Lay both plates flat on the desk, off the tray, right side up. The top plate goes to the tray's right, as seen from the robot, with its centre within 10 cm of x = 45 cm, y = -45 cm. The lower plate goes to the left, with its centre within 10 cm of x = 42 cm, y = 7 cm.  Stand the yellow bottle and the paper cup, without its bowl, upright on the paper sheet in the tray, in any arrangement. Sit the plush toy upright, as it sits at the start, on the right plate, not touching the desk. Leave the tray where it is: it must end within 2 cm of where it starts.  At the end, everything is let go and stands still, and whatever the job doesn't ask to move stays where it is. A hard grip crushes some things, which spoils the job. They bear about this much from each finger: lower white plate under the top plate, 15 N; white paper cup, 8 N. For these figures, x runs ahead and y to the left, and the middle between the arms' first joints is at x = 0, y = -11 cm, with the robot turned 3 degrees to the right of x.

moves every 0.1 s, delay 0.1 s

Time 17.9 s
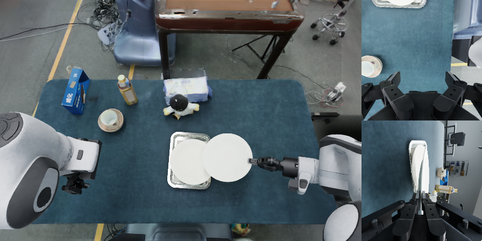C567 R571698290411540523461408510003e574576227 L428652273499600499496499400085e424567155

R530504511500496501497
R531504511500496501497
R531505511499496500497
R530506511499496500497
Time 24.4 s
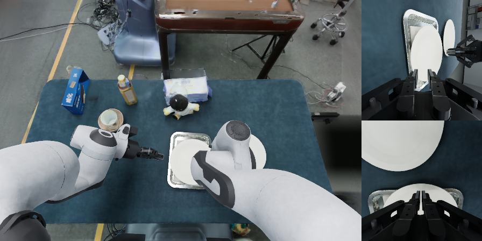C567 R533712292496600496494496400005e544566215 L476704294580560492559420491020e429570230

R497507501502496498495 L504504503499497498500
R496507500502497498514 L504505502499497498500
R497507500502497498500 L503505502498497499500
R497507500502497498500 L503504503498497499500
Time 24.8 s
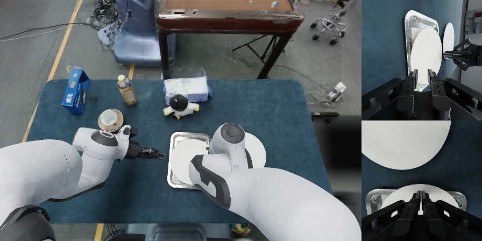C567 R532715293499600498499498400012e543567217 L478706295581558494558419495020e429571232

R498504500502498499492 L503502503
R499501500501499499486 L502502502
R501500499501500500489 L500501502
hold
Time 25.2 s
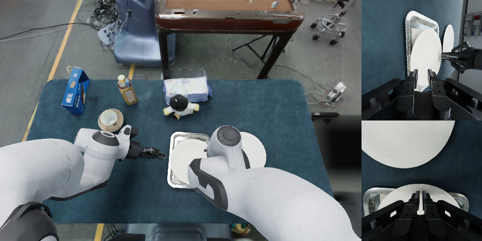C567 R532716293500600499501499400005e543567218 L478706296582557494557418497020e429571233

hold
hold
hold
hold
hold
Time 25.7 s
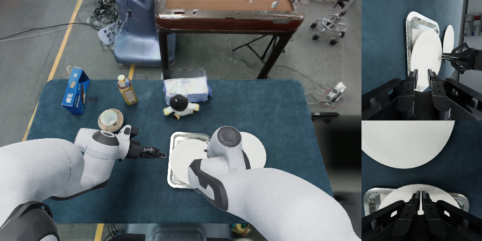C567 R532716293500600500501500400005e543567218 L478707296582557494557418497020e429572233

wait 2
R500502500
R499503500
R499505500
R499506501
R500506501
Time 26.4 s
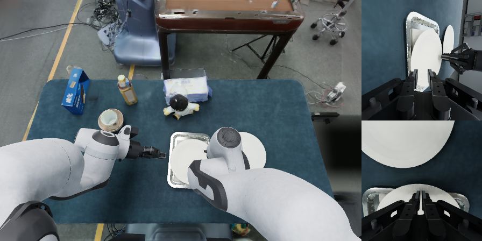C567 R531717292500600500501500400005e543568219 L478707296582557495557418497020e429572233

R500505501
R500505501
R499506502
R499506502
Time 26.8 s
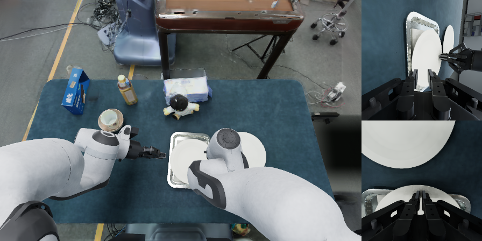C567 R531719292500600500501500400005e542568221 L478707296582557495557418497020e429572233

R499506502
R499505501
R499506501
R499506501
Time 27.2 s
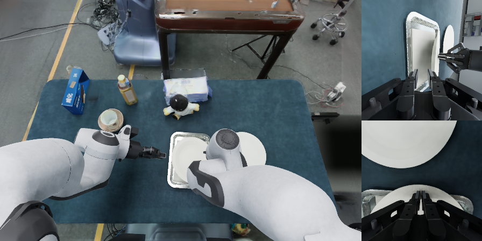C567 R531721292500600500501500400005e542569222 L478707296582557495557418497020e429572233

R500500500
hold
R500499500
hold
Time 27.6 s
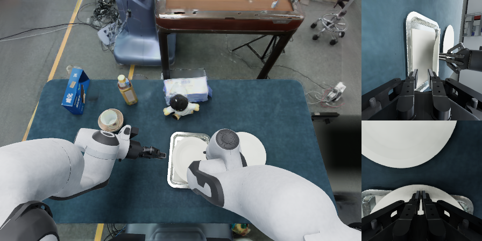C567 R531720292499600500501500400005e542569222 L478707296582557495557418497020e429572233

hold
hold
hold
hold
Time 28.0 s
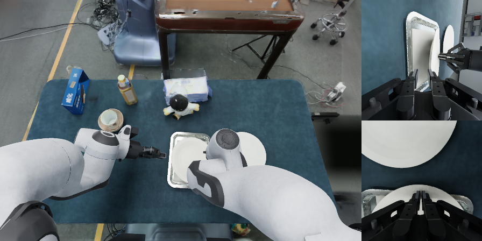C567 R531720292499600500501500400005e542569222 L478707296582557495557418497020e429572233

hold
hold
L510496500500500496500
L520491500499500493500
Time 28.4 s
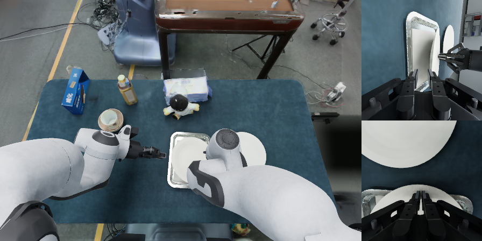C567 R531720292500600500501500400005e542569222 L479706296583556495556417497020e429572233

L521495499499500495500
L515502500
L513506499
L513507499
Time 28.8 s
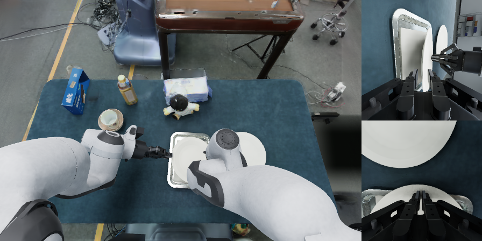C567 R531720292500600500501500400005e542569222 L487706296585552494552415497020e431573235

L512507499
L511507499
L511506500
L511506500
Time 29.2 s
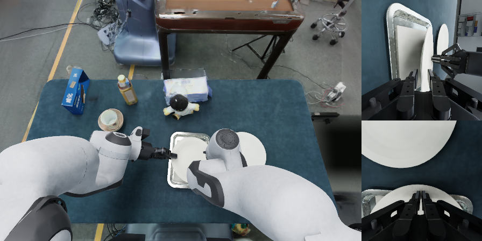C567 R531720292500600500501500400005e542569222 L492709295585552494552415497020e432574237

L506503500500500499487
L502501500500500499487
L499500500500500500490
hold
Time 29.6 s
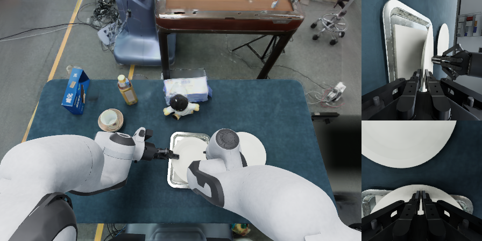C567 R531720292500600500501500400005e542569222 L493710295585552494552414497007e433575238

hold
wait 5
R500490500
R500480499
R505472498 L501495500500500495500
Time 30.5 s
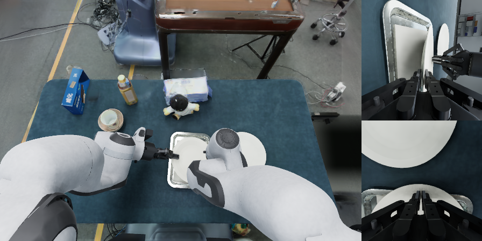C567 R531717293500600500501500400005e543568219 L493709295585552494552415497007e433575238

R510473497 L502490500500500490500
R513478497 L502489500499500488500
R510481497 L501493501499500490500
R507483497 L503494501500500492500
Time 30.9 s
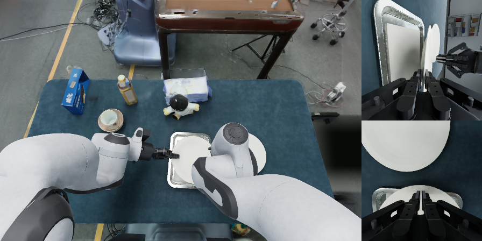C567 R535708293500600500501500400005e545564211 L494706295591541494541409498007e431576240

R504489497 L502496502500500495500
R505492498 L501497501500500496500
R505493498 L501496501500500496500
R505491498 L501497501500500495500
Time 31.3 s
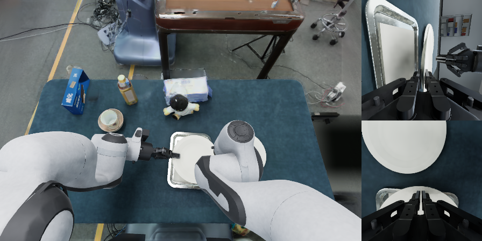C567 R537703292500600500501500400005e547563207 L495704295594534493534406498007e430578241

R503491498 L501497502500499496500
R503493498 L501498502500499496500
R504493498 L502497501500500496500
R504493498 L501497501500500496500
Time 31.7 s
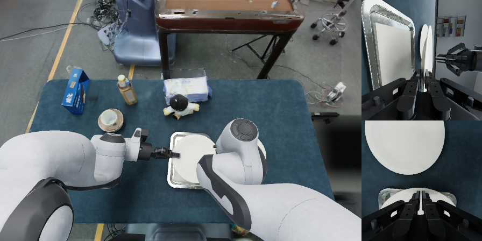C567 R538700292500600500501500400005e548562204 L495702295595529493529404499007e429578242

R502495498
R501499498
hold
hold
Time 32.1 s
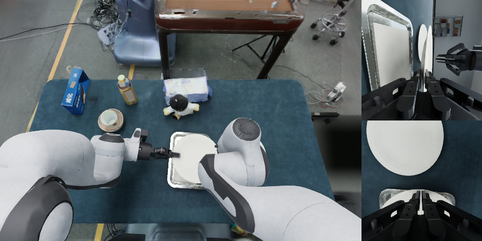C567 R538699292500600500501500400005e549562203 L495702295596528493528404499007e429579243

hold
hold
hold
hold
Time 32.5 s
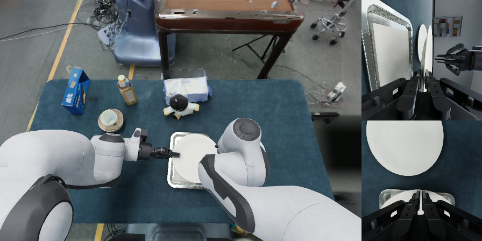C567 R539699292500600500501500400005e549561203 L495702295596527494527404499007e428579243

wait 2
L487501499
L474501499
L463500498500499500500
L463499498
L467500497
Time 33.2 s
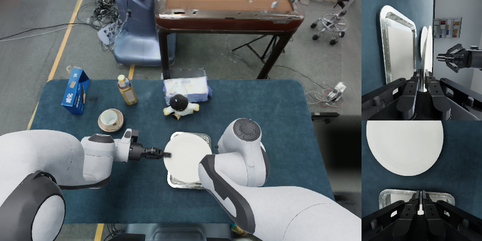C567 R539699292500600500501500400005e549561203 L482703295596527496527404499007e424579243

L467500498500500500500
L465500499
L465500498500499500500
L466500499
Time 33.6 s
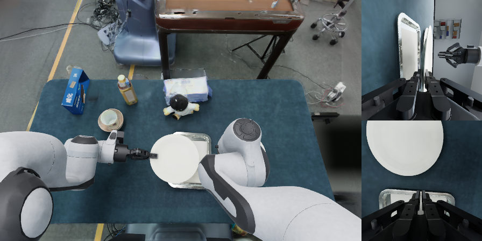C567 R539699292500600500501500400005e549561203 L468703294596527497527404499007e418579243

L467500499
L466501499500499500500
L466501499
L466501497
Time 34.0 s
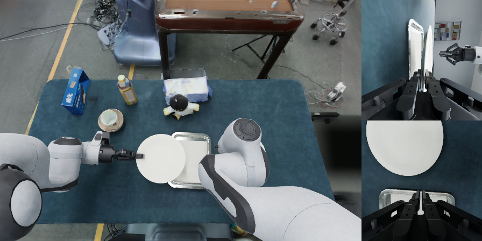C567 R539699292500600500501500400005e549561203 L453703294596527499527404500007e413580243

L466500499
L466500500500499500500
L466501499
L466502498
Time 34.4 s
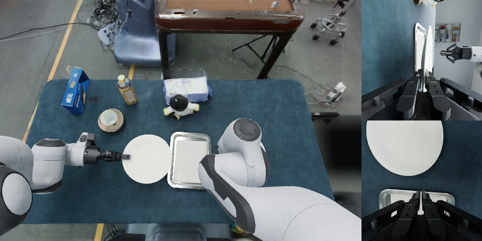C567 R539699292500600500501500400005e549561203 L439703293596527501527404500007e408582243

L466503499499500500500
L471511499499499504500
L476518498500500508500
L489513499500501506500
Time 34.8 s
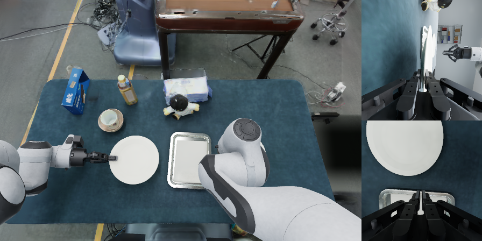C567 R539699292500600500501500400005e549561203 L426708293595533502533405500007e404584244

L497514500500501507500
L498519500500500510500
L498520499500500511500
L500508499500500506500
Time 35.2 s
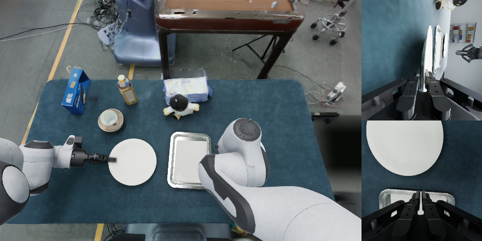C567 R539699292500600500501500400005e549561203 L425714293591542501542409500007e405584245

L496505500500500504512
L494506500500499504512
L496505499500500503509
L498505499499500502500
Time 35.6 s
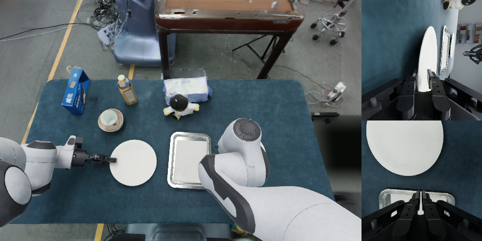C567 R539699292500600500501500400005e549561203 L424717293588547501547412500020e406584245

L496506500499500503500
L495506500500500503500
L496505499500501503500
L496506499500501504500
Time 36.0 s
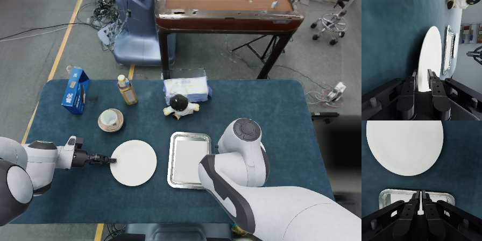C567 R539699292500600500501500400005e549561203 L422719293587550501550413501020e406584245

L495507499500500504500
L498503499
hold
hold
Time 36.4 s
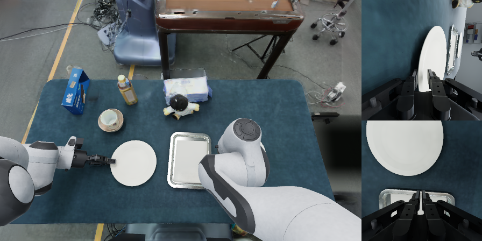C567 R539699292500600500501500400005e549561203 L421721293585553501553415501020e407584245

hold
hold
R498498512500500501540 L490499501
R497496524500500503540 L480499500
R496495534499500504540 L474497500
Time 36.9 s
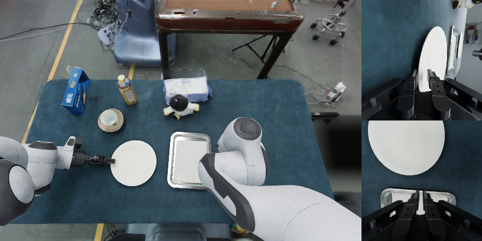C567 R538698296498600501501501400017e548562205 L418720293584554502554416501020e406584245

R497497534499500504536 L475495499
R496496533500501504528 L485486500503499505500
R496496532500501504519 L493478500507497511500
R496496532499500504510 L500471501509495515500
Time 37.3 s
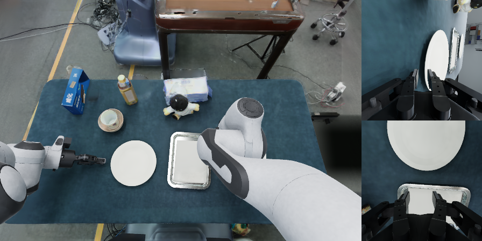C567 R536696309492600501500501400053e547565214 L409715294580559506560420497020e406580240

R496497533499500504500 L502473502509494515500
R496496533500500504500 L502481509509494515540
R496496533500501504500 L503485514509495515540
R496496532500501504500 L506489521508495515540
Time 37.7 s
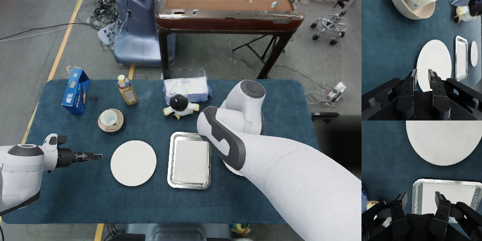C567 R534694323486599501499501400054e546569222 L410705297564574521577436493031e414568224

R497497533500500504500 L507492526508495514537
R497497533500500504500 L507494528509495514528
R496497533499500505500 L507494528509495515520
R496496533499500505500 L507494527509494515511
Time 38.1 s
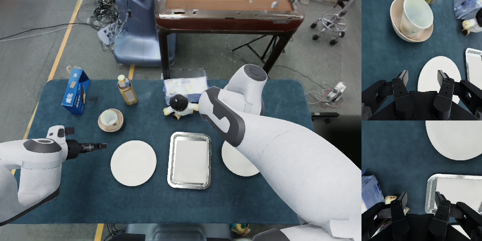C567 R533692334480598501499501400054e546573229 L412702308547582533588452492061e419565219

R496496533500501504500 L507493529509494515500
R495497533500501504500 L506495528510495514500
R492499531500500504500 L505497529509495514500
R495501520 L502501517505497508500
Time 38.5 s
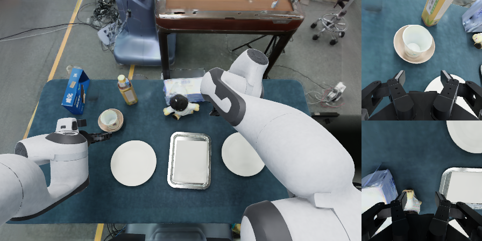C567 R530690349473596501498500400054e546580238 L414699321523584549597476495067e425565221

R492505514499501502500 L502504514505497508500
R487506511499501503500 L498505513506497508500
R486507514500500503500 L502506516506497509500
R493506509 L504505512503499505500
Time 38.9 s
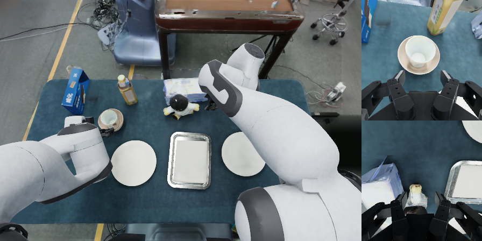C567 R525692354469595501497500400054e546584243 L416701326512582555599488497067e427568226

R495505504500500501500 L497504508503498504500
R493504503500501502500 L495504506503498505500
R492506503 L500506507503498505500
R494506503 L502506508502499504500
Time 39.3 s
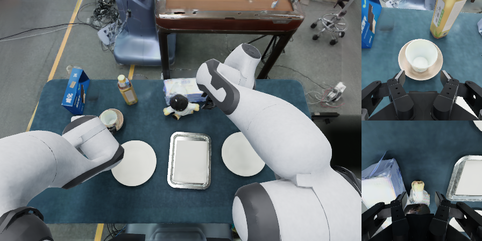C567 R523693355467594501497500400054e546586244 L415703328506581558600493499067e430570230

R494506503 L499505506502499503500
R494505503500500501500 L497504506503498503500
R494506503 L500504506503499504500
R497504502 L500503504502500503500
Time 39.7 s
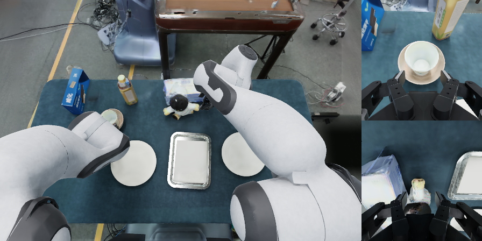C567 R520695355466594500497499400054e545587245 L415705331500579561600499501067e433572234

R499503502 L499502503
R500502502 L498500502
R500502501
R500502501
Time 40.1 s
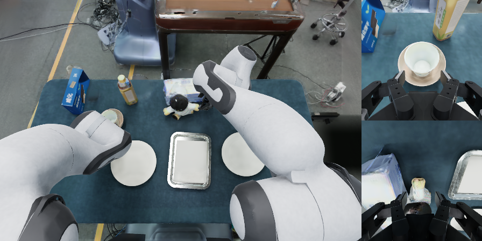C567 R519695355466594501497500400054e545588246 L415705331500579562600500501067e435573234

R500502501
hold
hold
hold
